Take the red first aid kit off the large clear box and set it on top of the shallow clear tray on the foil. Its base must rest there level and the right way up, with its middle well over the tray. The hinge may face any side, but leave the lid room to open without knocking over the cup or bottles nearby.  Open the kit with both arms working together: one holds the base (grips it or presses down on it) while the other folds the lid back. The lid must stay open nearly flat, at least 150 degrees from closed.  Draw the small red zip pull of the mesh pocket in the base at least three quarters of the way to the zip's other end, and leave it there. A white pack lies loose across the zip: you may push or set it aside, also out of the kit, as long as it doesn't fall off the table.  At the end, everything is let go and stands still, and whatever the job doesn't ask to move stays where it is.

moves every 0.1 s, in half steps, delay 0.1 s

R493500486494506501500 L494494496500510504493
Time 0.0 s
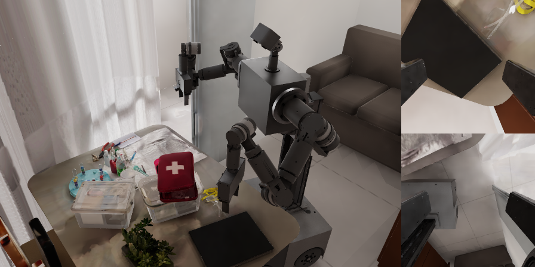C534 R475739682498600502467498594087e483712724 L527739483500600502543498590086e568711464

R489502472487514501500 L486486493498522510493
R480502448475524503500 L474474488495538518483e521460466
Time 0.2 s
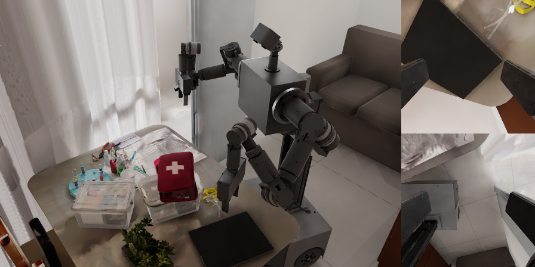C534 R474739680497600498469501595087e483712724 L526739483498600502548499588081e568711463

R472500427466532503500e510512511 L464466484493554523485e531450457
R467500416461538503500e514522507 L459462479492562526475
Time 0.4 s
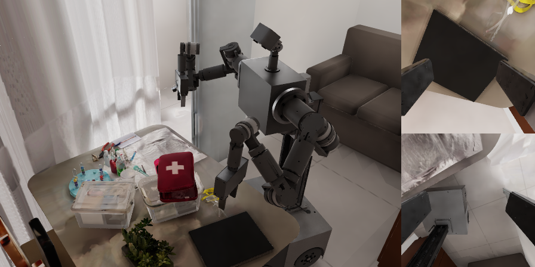C534 R471739673495599487479512597087e484714724 L522736481490600501562505578069e571707460

R463500411458540504500 L455460479494566529479
R460502406455540503500 L452466483493570532478
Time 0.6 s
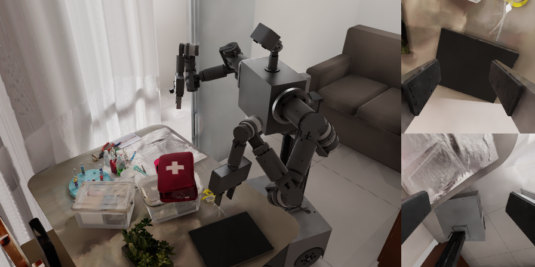C534 R467738663491596473494526596087e485716724 L518732480481598503579514560051e574704456

R463502407457542502500 L450472488493574532484
R463502407458542504500 L448482493492578535483
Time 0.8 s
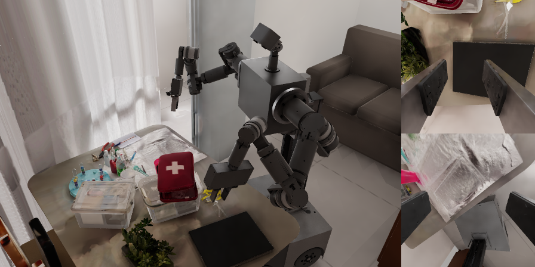C534 R462738653484590459508542590087e488721723 L512728478470595507590526536037e577704454

R463502407456540505500e541568470 L448488498493580536487
R467502416460536503500e545566464 L452494501494576534484
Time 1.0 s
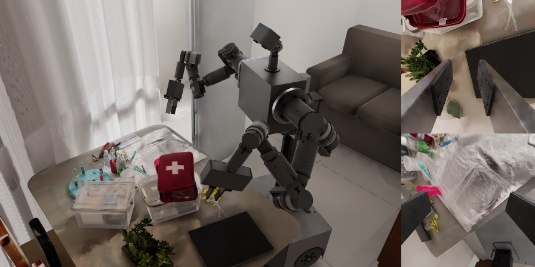C534 R458738643475582448521557580087e491727721 L507726477460590514592540507025e581705453

R471502423465532501500 L454496501493574532487
R482502447477522502500 L460498503495564527491
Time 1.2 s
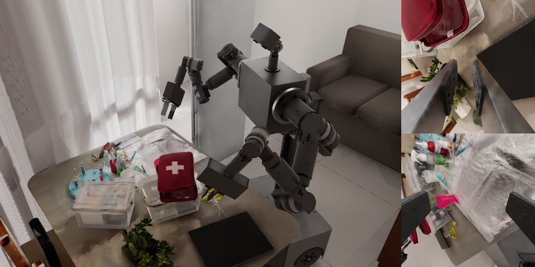C534 R453737634467573440530568567087e496734717 L501725477454586524584551479014e583707453

R490502465486514502500 L466498503498552523494
R497504484493508499500 L475498503499538516492
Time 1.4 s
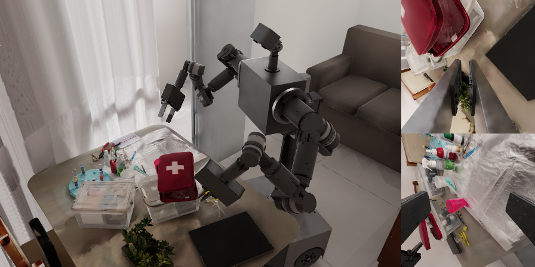C534 R451737628461568438534573559087e499737715 L498725477453582533572557460006e583708453

R503504496 L483498501498524510495
R504502503 L492498502498512505500
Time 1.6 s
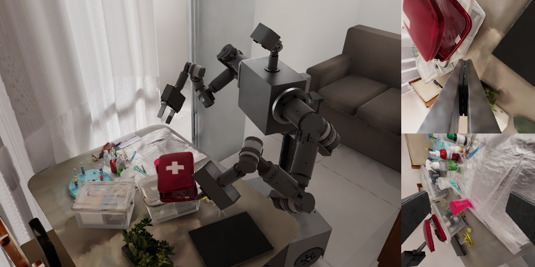C534 R451737627460567437535575557087e500738714 L495725477453580538563561452000e582708454

R504502503e507506497
R504502503e507506497
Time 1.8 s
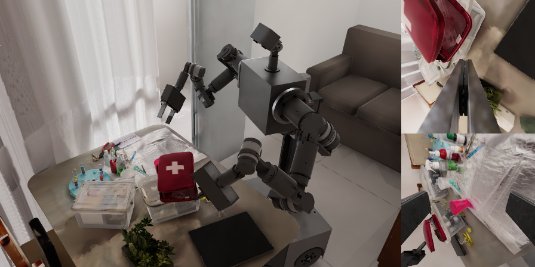C534 R451737627460567437535575556087e500738714 L495725477453579539561561449000e582707454

hold
hold
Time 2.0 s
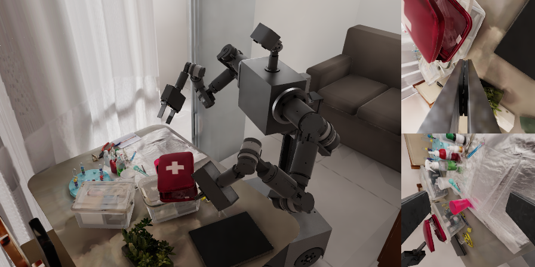C534 R451737627460567437536574556087e500739713 L495725477453579539561561449000e582707454

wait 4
L493510510498500496500
L486520518494500492500
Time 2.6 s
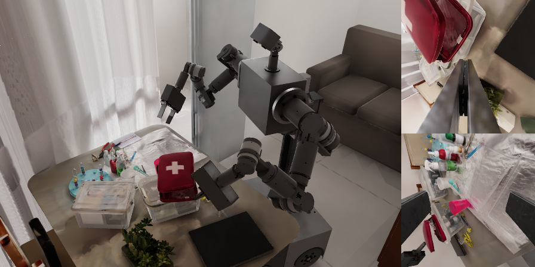C534 R451737627460567437536574557087e500739713 L495725477453579539561561449000e581707454

L476532529490500487500
L469540537486500484500
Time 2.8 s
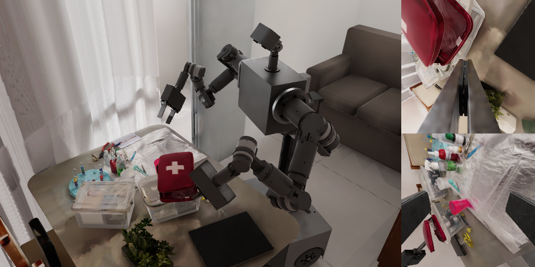C534 R451737627460567437536574557087e500739713 L493728480456582537563557448000e578707455

L466546540483500483500
L466546540483500482500
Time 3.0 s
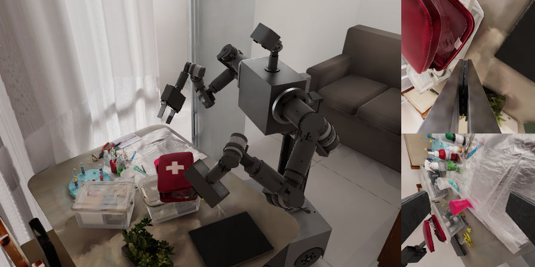C534 R451737627460567437536574556087e500739713 L489732484461586532566550445000e573706458

Re507508488 L472538540486502484500
Re507510488 L478528537490502489500
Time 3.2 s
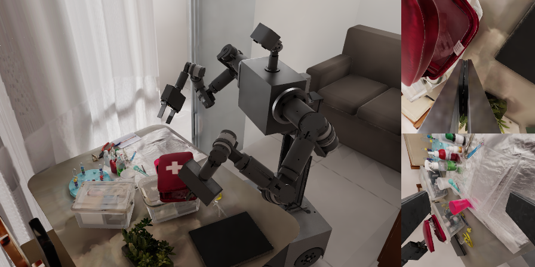C534 R451737627460567437536574557087e500739713 L486737488467591527569543442000e567705461

R508504483495498503500 L490516536495500494500
R512508470491496504500 L500506538
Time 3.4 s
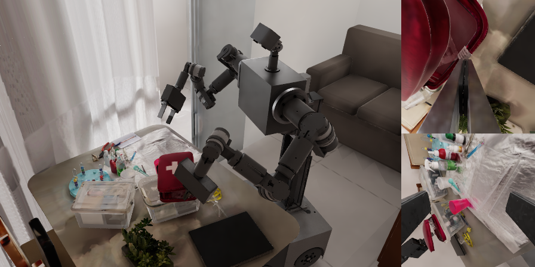C534 R452738627460566436535575556087e501740712 L484740492471592525571538441000e563704464

R523512445484494508487 L503502540
R531514424478492510487 L503500540500504500500
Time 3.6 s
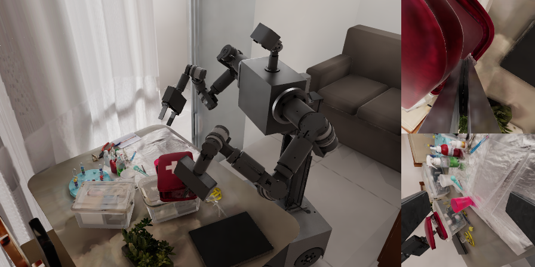C534 R453738622460562433533578553083e505743711 L484740496471593524571538441000e562705465

R539520409475490512486 L502498541
R541520404473490513489e596548468 L502498541500504500500
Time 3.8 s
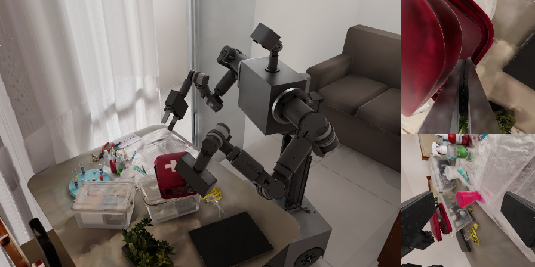C534 R457739613460554426527584547072e512747710 L484740500471593524570538440000e561705467

R541522404473490513485e597542468 L503498540500506500500
R541520404471490514488 L503498540
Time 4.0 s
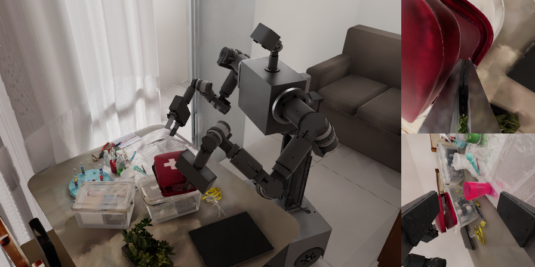C534 R461741603461544419520590539062e521752707 L484740504472593525569538439000e559706468

R543520403471490514486 L504500536
R541520404472492511489 L503500530500504500500
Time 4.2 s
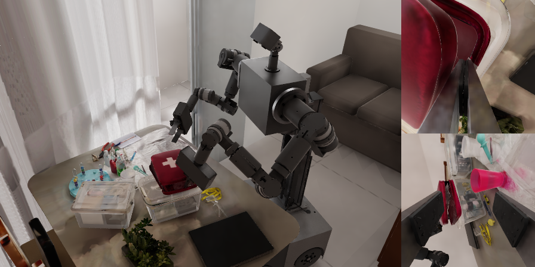C534 R466743592462532413514595529052e530754704 L485740509472593525569538438000e558706469

R536518412474492510488 L503494505
R533516420476492511490 L503488483
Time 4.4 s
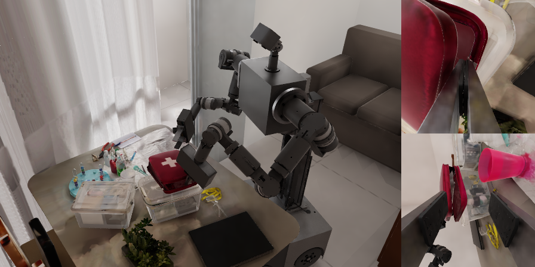C534 R470745582464522409509598520043e535756702 L485740511472593526568538437000e558706470

R520510444484496508493 L510476469504500505500
R513506463491498504500 L513468463509500509500
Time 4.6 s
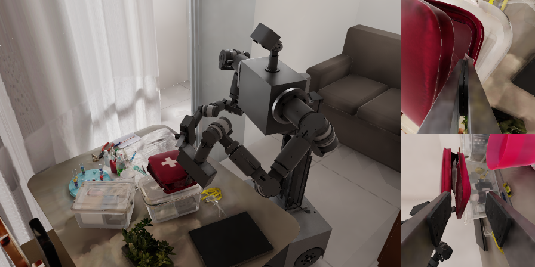C534 R473747575466513407505599512036e537756700 L486738509472592527567539437000e559706469

R505502482 L517464466514500516500
R500500496 L519460469518498520500
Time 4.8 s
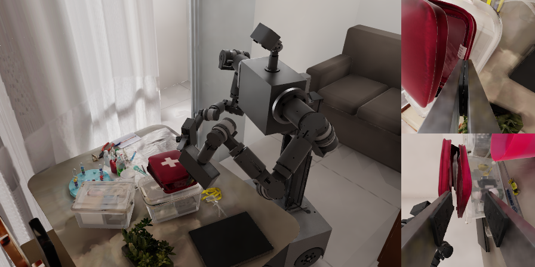C534 R475747572466510406503599509034e538756698 L487734505468590530566544439000e562706466

L515472480516498515500
L511480486511500508500
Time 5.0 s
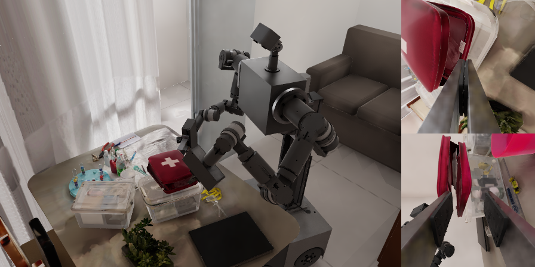C534 R475747571467510406503600509034e538756698 L489730502461585535563552442000e567708462

L506492493
hold
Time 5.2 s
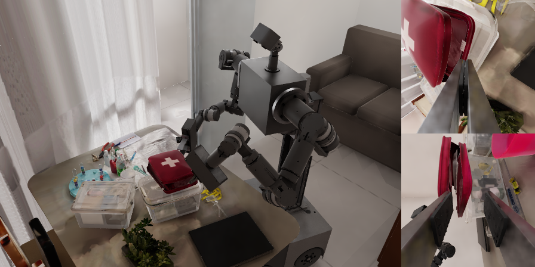C534 R475747571466510406503600509034e538756698 L490728501460583538561556444000e570709461

hold
hold
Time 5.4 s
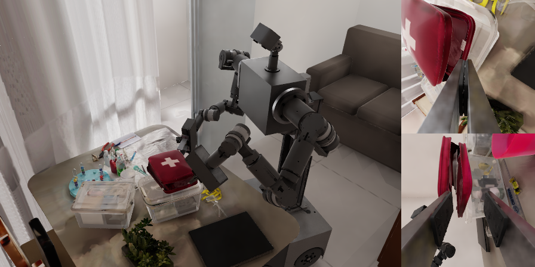C534 R475747571466510406503600509034e538756698 L490728501459583539561556444000e570709461

hold
R495506498500496500500
R489510496500494500500
R486510498500494500500
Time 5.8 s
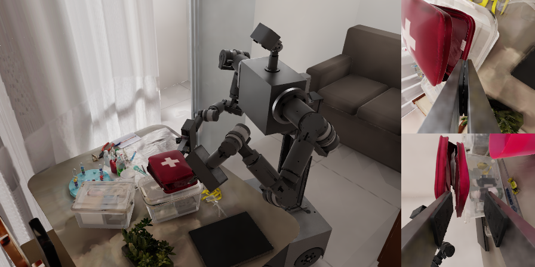C534 R474748571468510406504599509034e536756699 L490728501459583539561556444000e570709461

R488512497500494500500
R490506487
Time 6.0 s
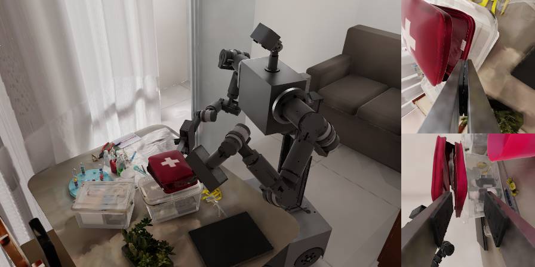C534 R473749571470510405504599509034e531755700 L490728501459583539561556444000e570709461

R492498477
R490494465
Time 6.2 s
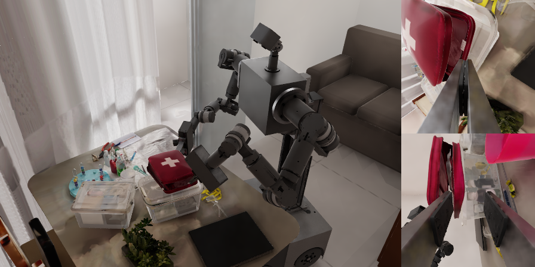C534 R472750569471510405504599510034e529754700 L490728501459583539561556444000e570709461

R486494456
R487492458
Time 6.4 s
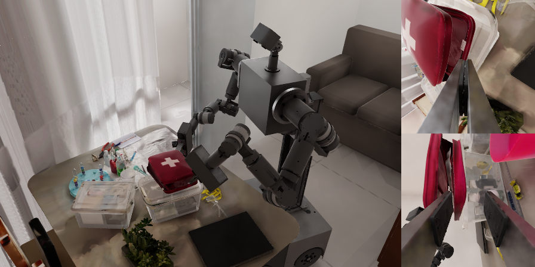C534 R470750565471510405504599510034e528754696 L490728501459583539561556444000e570709461

R488492461
R489494463
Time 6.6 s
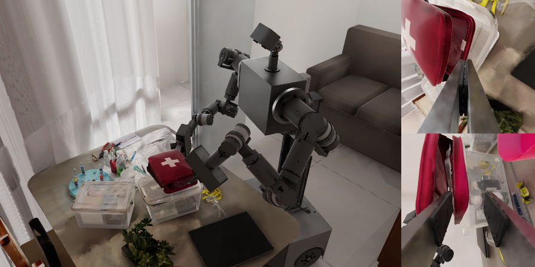C534 R469749561471510405503599510034e526753692 L490728501459583539561556444000e570709461

R489494463
R492494468
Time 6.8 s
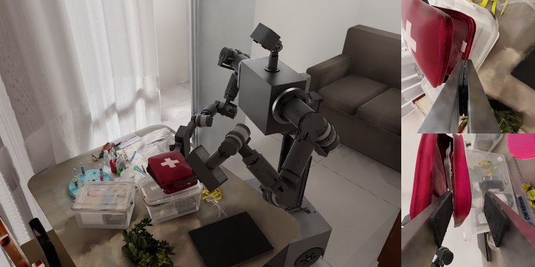C534 R468749557471510405503599510034e525752688 L490728501459583539561556444000e570709461

R493494477
R497486488500500500491
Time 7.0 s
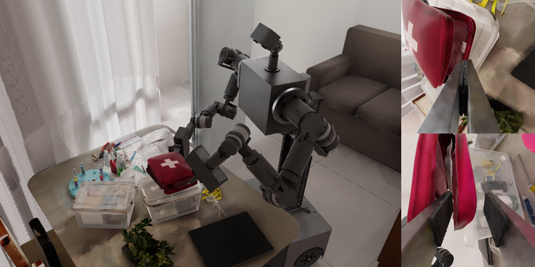C534 R467749554471510405503599510034e524752685 L490728501459583539561556444000e570709461

R499476498500500500491
R499486503500500500471
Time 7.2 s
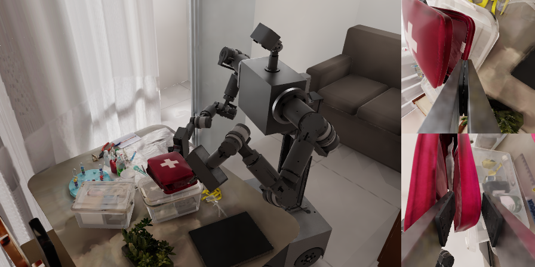C534 R467748553471511405504599510028e524751684 L490728501459583539561556444000e570709461

R500496500498500501473
R500498500499500503483
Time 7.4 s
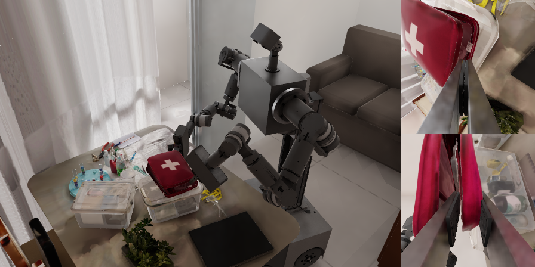C534 R467745553471509405504600509017e524751684 L490728501459583539561556444000e570709461

R500502500501500502484
R500502500500500500485
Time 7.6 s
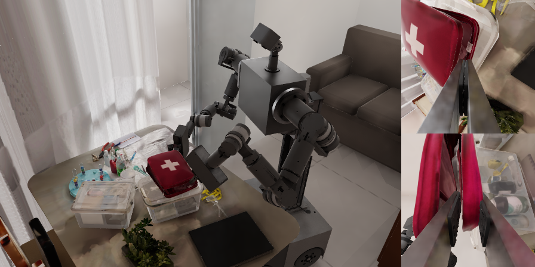C534 R467745553471509405503600508016e524751684 L490728501459583539561556444000e570709461

R500500500500500500485
R500492500
R500484500496500502490
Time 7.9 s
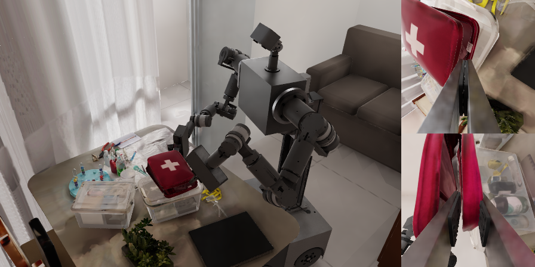C534 R467745553471509405503600509016e524751684 L490728501459583539561556444000e570709461

R499474498492500502490e490498507
R499468498490500502490e487496506
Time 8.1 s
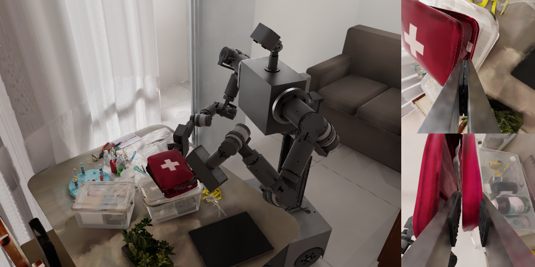C534 R467743553471508405503600507016e523751684 L490728501459583539561556444000e570709461

R500468500491500504490
R500468500492500502490
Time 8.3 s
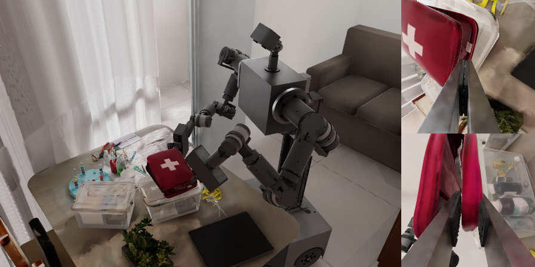C534 R467741553471505405501600505015e522751685 L490728501459583539561556444000e570709461

R499474498494500501490
R501480497494500501490
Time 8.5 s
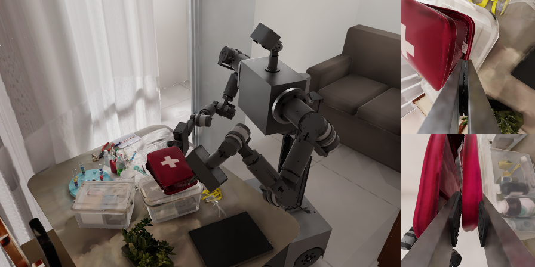C534 R467739553471503404500600503015e522751685 L490728501459583539561556444000e570709461

R500488500
R500496500
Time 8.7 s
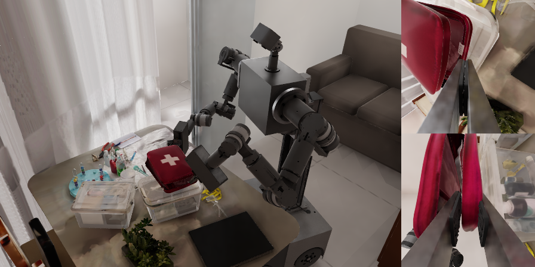C534 R467737553471501404500600501015e522751685 L490728501459583539561556444000e570709461

hold
hold
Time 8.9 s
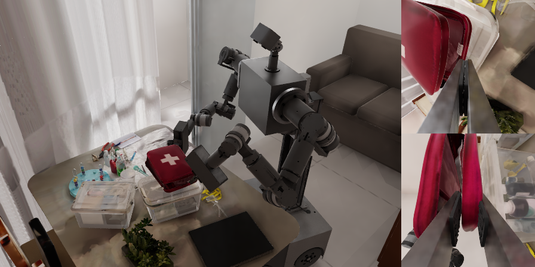C534 R467737553471501404500600501015e522751685 L490728501459583539561556444000e570709461

hold
R498498514500504500490
R495498527500508500490
R494500543500516500490 L495500513502500504500
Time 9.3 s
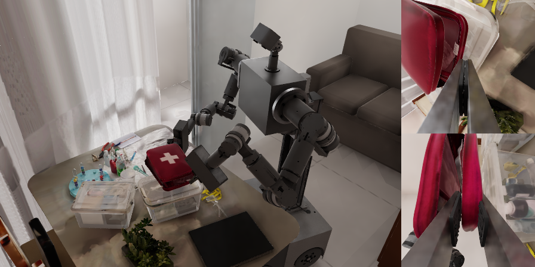C534 R466736555469500405499600501015e525752685 L490728501459583539561556444000e570709461

R491500557500520500490 L490500527505500506500
R493502565499526498490 L483504543509500509500
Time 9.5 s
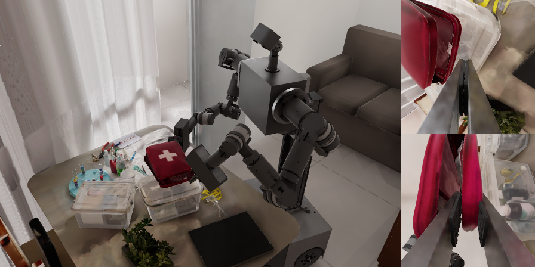C534 R465736560463500407499600501015e532754685 L489728503458582539560557444000e570710461

R492504568499530498490 L480504556512502512500
R495506571499536498490 L477506568512502512500
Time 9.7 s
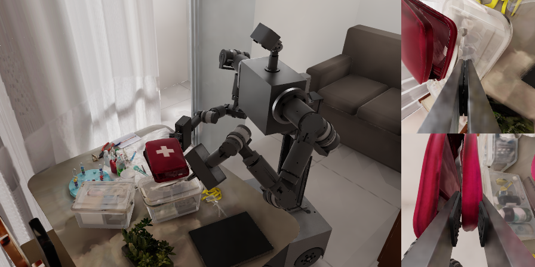C534 R464736567454500411499600501015e544755684 L487728507455579542557562446000e570713463

R497508574499542498490 L477508577512500512500
R501510572501548497490 L475510593510502511500
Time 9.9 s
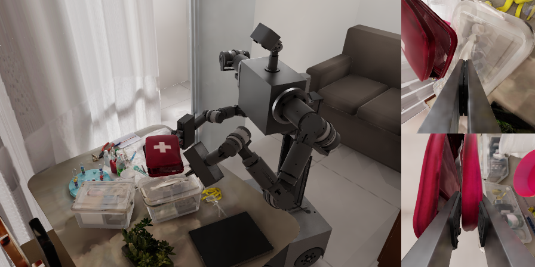C534 R463737575441501419500600500015e557754681 L485729515451575546554567449000e569717466

R505510573504552500490 L474512605509502509500
R507510581505560502490e550490523 L474512614508500507500
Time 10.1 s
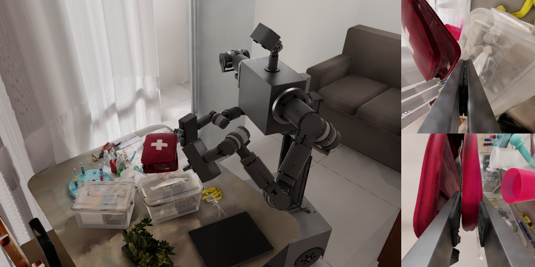C534 R462739581432503427503600500014e565752681 L482730525449571548551570451000e567721471

R512506592503568505490e539492522 L475512616505500506500
R508502602502574508490e525494515 L476512609504502505500
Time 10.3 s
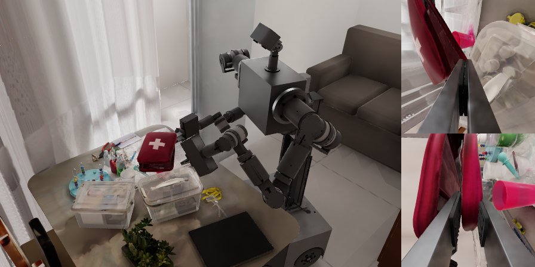C534 R462742586423507436507600503014e568751682 L479731537447569550550573453000e564725476

R505494610500576509490e512494501 L477512601504502505500
R500498608499570507490 L476512604504500505500
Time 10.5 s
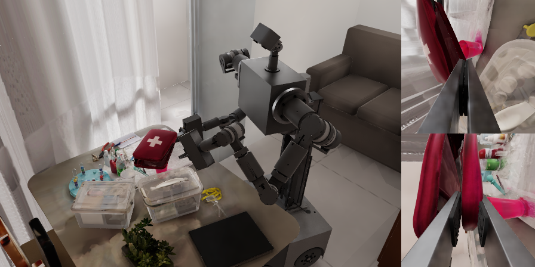C534 R462744596410508457507600503014e570751682 L477733548446567552548574454000e561727483

R493520589502558499490 L475512607504500505500
R491532570501548493490e438510476 L472518601
